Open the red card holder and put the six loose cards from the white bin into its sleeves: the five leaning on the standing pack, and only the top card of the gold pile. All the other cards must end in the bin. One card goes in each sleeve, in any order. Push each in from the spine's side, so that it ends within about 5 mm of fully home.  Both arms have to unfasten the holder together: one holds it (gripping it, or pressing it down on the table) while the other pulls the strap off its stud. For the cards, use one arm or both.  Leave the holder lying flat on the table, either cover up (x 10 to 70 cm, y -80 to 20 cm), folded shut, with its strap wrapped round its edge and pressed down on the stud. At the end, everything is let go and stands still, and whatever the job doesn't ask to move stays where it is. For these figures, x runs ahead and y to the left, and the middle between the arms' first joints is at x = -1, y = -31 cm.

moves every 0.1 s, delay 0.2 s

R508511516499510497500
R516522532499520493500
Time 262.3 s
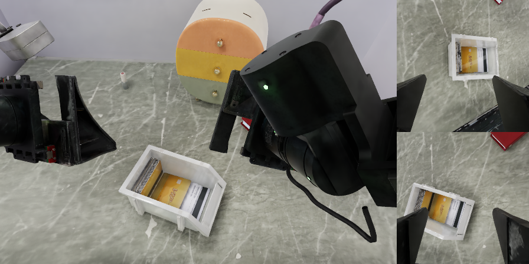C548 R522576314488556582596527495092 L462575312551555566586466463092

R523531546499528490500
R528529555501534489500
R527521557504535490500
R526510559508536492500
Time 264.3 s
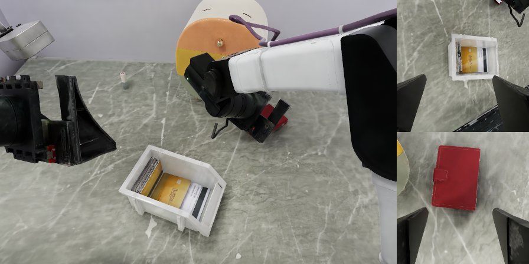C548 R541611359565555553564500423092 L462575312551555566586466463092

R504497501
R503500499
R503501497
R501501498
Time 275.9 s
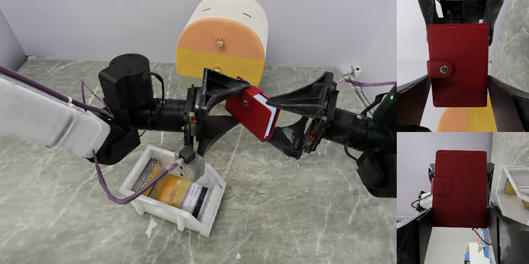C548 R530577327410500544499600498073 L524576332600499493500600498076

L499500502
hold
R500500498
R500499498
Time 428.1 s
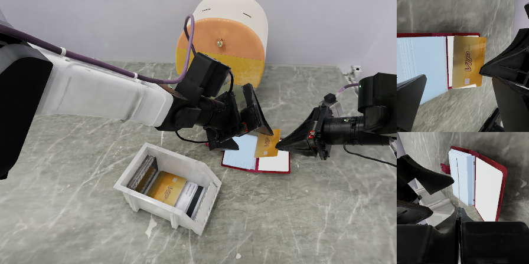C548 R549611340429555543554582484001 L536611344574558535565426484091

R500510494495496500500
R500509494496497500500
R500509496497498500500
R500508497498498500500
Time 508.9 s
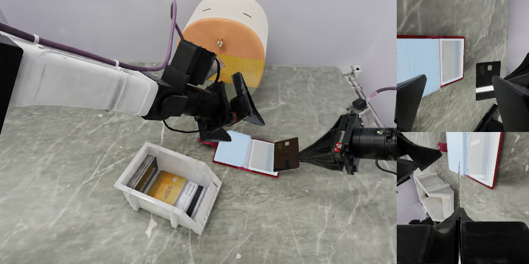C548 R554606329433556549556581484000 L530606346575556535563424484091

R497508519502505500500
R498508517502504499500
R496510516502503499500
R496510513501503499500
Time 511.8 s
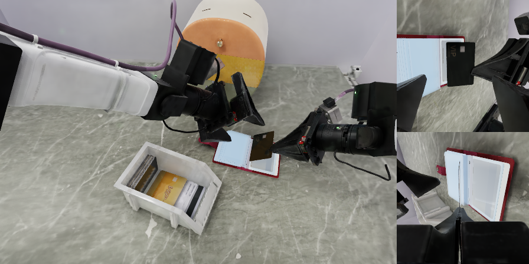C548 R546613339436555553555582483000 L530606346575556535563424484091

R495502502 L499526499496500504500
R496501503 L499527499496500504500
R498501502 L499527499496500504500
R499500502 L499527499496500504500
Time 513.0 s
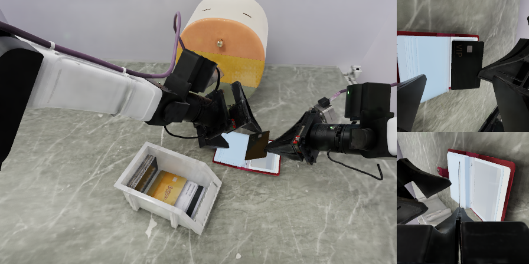C548 R543614340436555554555582483000 L530612346574559533565426486091

L500502500
L500502500
L500502500
L500502500
L500502500
hold
R500501500500499500490 L500502499
R500502500 L500502499
R500503500 L500502499
R500502500 L500502499
R500502501 L500502499
R500502501 L500502499
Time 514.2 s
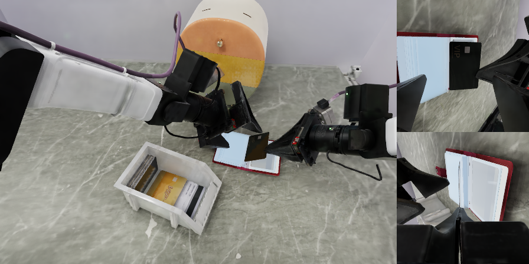C548 R543615339436555553555581482000 L530612346574559533565426486091

R500503500
R500503499
R500503499
R500502498
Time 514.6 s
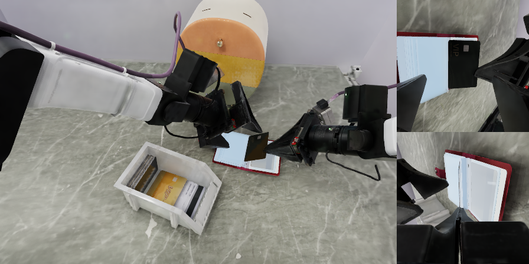C548 R543615340436555553555582482000 L530612346574559533565426486091

R500502498
R500502497
R500502497
R500502497
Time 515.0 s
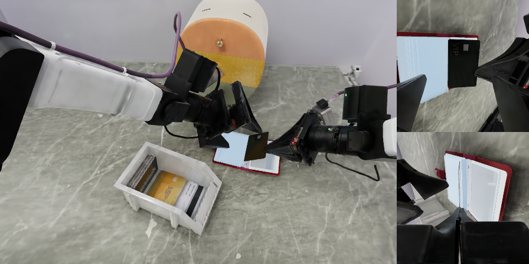C548 R543616340436555554555582483000 L530612346574559533565426486091

R500502497
R500502497
R500502498
R500502498
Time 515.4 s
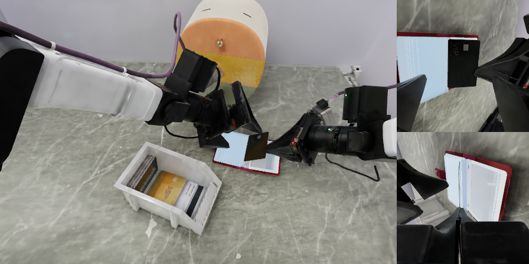C548 R543616340436554554555582483000 L530612346574559533565426486091

R500502498
R500501498
R500501498
R498502498
R497502498
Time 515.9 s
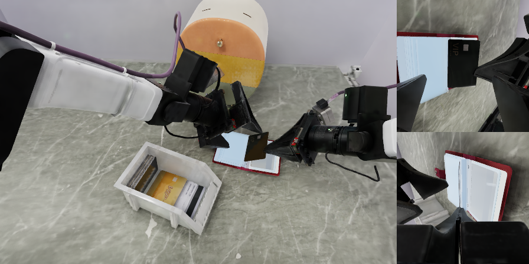C548 R543616340435554554555582484000 L530612346574559533565426486091

R496502498
R495502499
R494502499
R494503499
R494503500
R492503501
R490503502
R489504502
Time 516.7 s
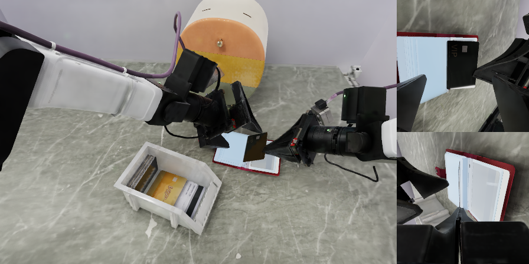C548 R543616340435554553555582484000 L530612346574559533565426486091

R491504502
R493503501
R495503501 L499501499
R496503501 L499502499
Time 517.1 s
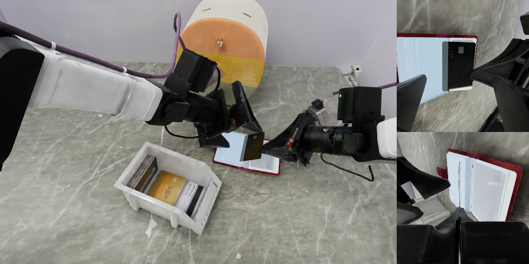C548 R541616340434554553555582485000 L530612346574558533565425486091

R496503501 L499502499
R497503501 L499501499
R497503500 L499502499
R499503500 L499502498
R500503500 L499502498
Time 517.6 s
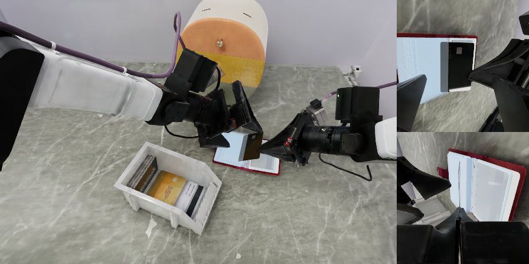C548 R540616340434554553555582484000 L530612346574558533565425486091

R501503500 L499502498
R501502500 L498502499
R501502500 L499502499
R501502499 L499502499
R501502499 L499502498
R501502499 L499502499
R501502499 L499502499
R501502499 L499502499
R501502499 L499502498
R499502500501500501500 L499502498
R498503500501500503500 L499502498
R496503501502500505500 L498502499
R495503501502500507500 L498502499
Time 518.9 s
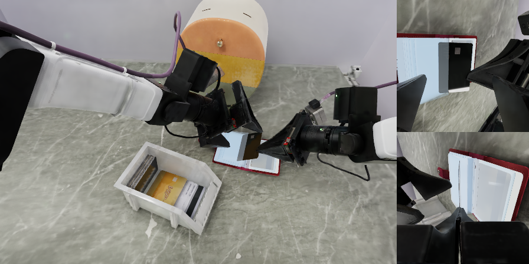C548 R539616341434553554554583484000 L530612346574558533565425485091

R494503501502500508500 L498502499
R494503501502500508500 L499502498
R494502500502499508500 L499502498
R494502500502499507500 L499502498
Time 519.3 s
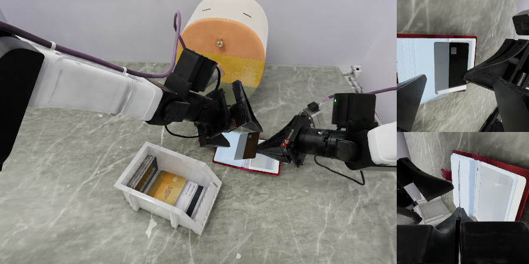C548 R538617341431547555548586486000 L530612346574558533565425485091

R494501500502499507500 L499501498
R494500500501499507500 L499501498
R493500500501499507500 L499501498
R493500500501499506500 L498501498
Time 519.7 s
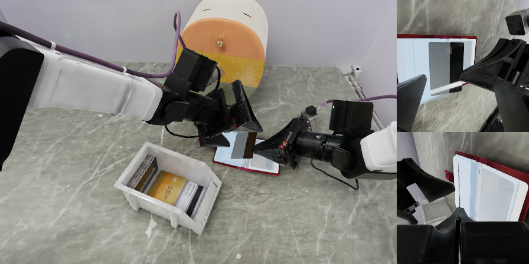C548 R536618342429542556543590487000 L530612347574558533565425485091

R492500500502499506500 L498501498
R492500500502499506500 L498501498
R492500500502499506500 L499501498
R492500500502498506500 L499501498
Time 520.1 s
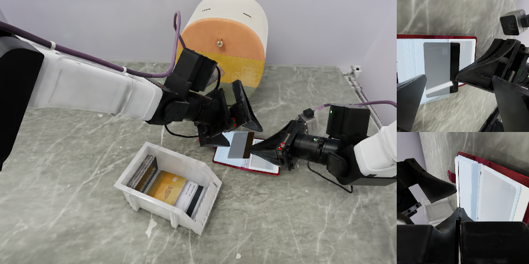C548 R535619342427537557538592488000 L530612347574558533565425485091

R494499500501498505500 L499501498
R496498500501498503500 L498501498
R497498499 L498501498
R497498499 L498501498
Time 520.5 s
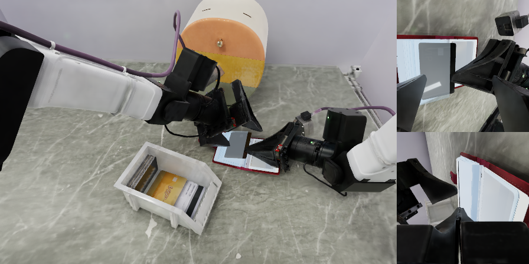C548 R533619343426533558534594490000 L530612347574558534565425485091

R497498499 L499501498
R498498499 L499501498
R497498499 L499501498
R497497499 L498501498
R497498499 L499501498
R497498499 L498501498
R498498499 L498501498
R498498499 L498501498
R498498499 L499501498
R499498500 L499495499500500500500
R500498500500499500500 L500489500501500499500
L500483501502500498500
L501477501504500497500
L496477502503499498500
L491477503503498498500
L487478504503497498500
L483478503502497498500
R501497499501499502500 L485483503502497499500
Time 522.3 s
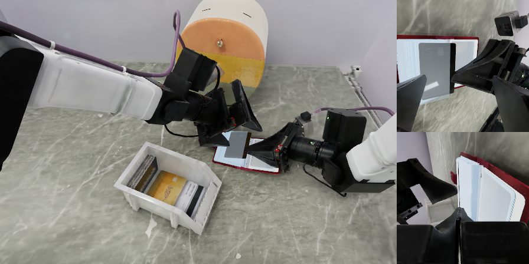C548 R533619343426533558534594490000 L530612347574558534565425485091

R502495499502499504500 L490485503501498499500
R502495499501499504500 L495483502
R502495499501500505500 L501481503503500497500
R503495499502500506500 L504481504503500496500
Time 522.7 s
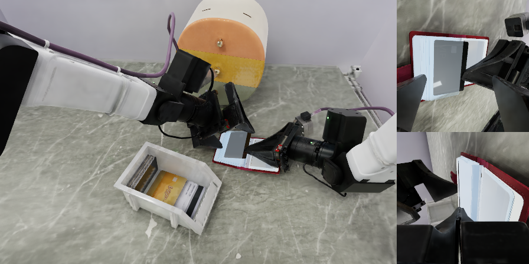C548 R533619343425533558533594490000 L526615347571562534568428489091

R503493498502500507500 L505482505504500495500
R504493499502500506500 L506481506504500495500
R504491498502499507500 L506479506504500495500
R505490498503499509500 L506478506504500495500
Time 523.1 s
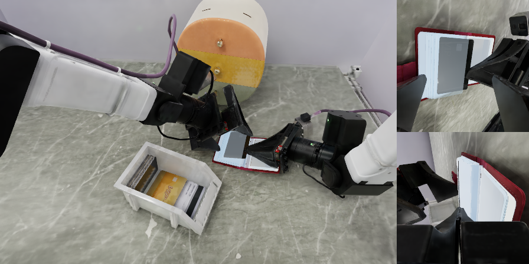C548 R533620343425531558531595490000 L525616346570563533569429490091

R506488497503499510500 L506478505504501494500
R505486497504499511500 L506478505504501494500
R504486497504499509500 L506478505504501494500
R504486498504498507500 L506477505504501494500
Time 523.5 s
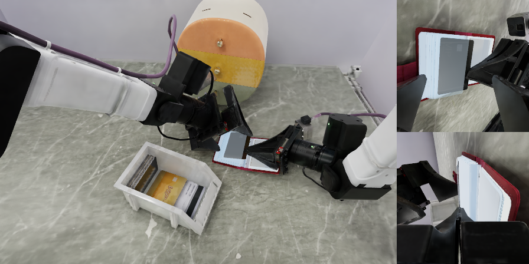C548 R533620342424527559526596490000 L525616346570563533570429490091

R504486499504498506500 L506478505504500495500
R503486499504498505500 L506478505504500495500
R503486499504498505500 L506479505504500495500
R503486499504498504500 L506480505504500495500
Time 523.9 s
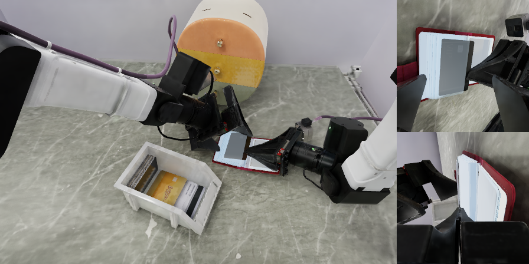C548 R534620342423525559524597490000 L525616346570563533569429490091

R501488500505498503500 L505481505504500496500
R500490501505498501500 L504483504503500497500
R500492502505499500500 L502485503503500497500
R499495503504500499500 L502489502
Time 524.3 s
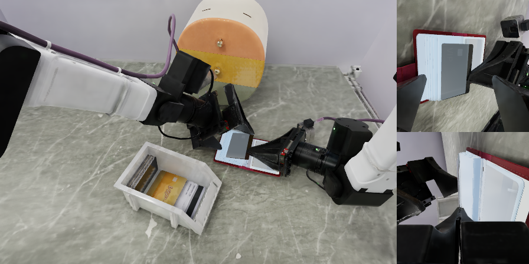C548 R534618341422522558519598490000 L526614347572561534567427488091

R500496503504501499500 L500497500
R501497504503501499500 L498505499
R502498504 L497509498498499502500
R501500503 L497509498498499502500
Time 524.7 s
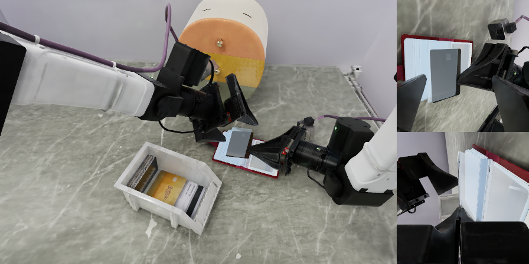C548 R534617341421520558519598493000 L528609348574556536564425485091

R500500502 L497509498498500502500
R501500502 L497509498498500502500
R501500503 L497509498498500502500
R501500503 L497509498498500502500
R501500502 L497509498498500502500
R501500502 L497509498498500502500
L497508498
L498508498
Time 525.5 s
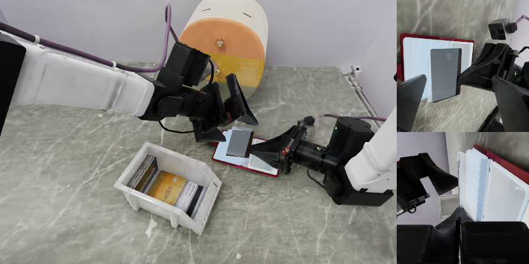C548 R534617341421520558519598493000 L527609348574557536564425485091

L498507499
L498506499
L499506499
L499505500
